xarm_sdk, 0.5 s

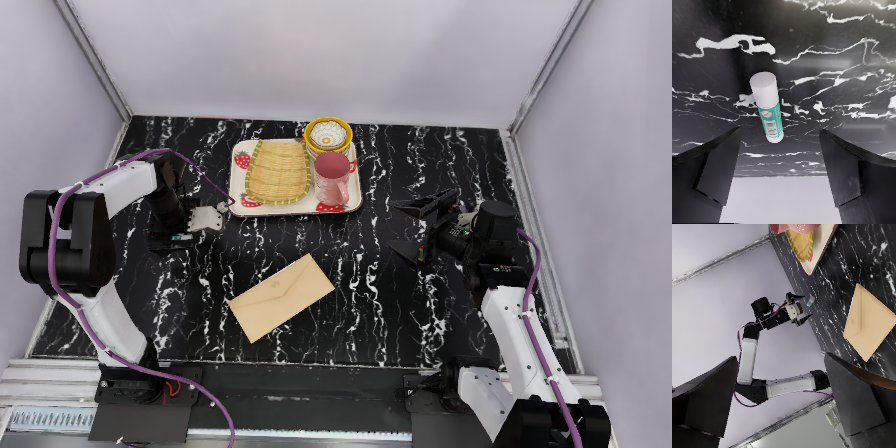R 274 -170 212, 65 68 -34, -40 -7 -91, 87. L 321 339 33, -4 1 -100, -100 -9 3, 78. Camera -128 -50 870, 52 -1 -86, 3 -100 2
right.set_servo_cartesian([273.6, -170.4, 212.3, -110.3, 13.1, -48.4])
right.set_gripper_position(850)
left.set_servo_cartesian([321.5, 339.2, 33.2, 178.0, 0.9, -85.0])
left.set_gripper_position(763)

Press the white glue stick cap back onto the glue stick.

right.set_servo_cartesian([273.5, -170.4, 212.1, -110.3, 13.1, -48.4])
left.set_servo_cartesian([326.5, 338.0, 92.1, 180.2, 0.4, -84.9])
left.set_gripper_position(846)
